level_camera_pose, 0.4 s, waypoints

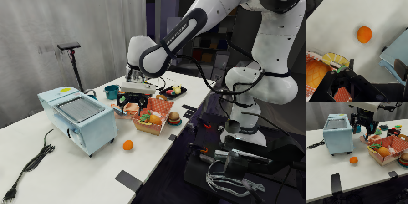R -106 409 564, -18 98 -13, -97 -20 -17, 75. Camera 598, 0 52 85, 100 0 0
R473602391482598487403480483075

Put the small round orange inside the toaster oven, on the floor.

R469616379500600500402500518074
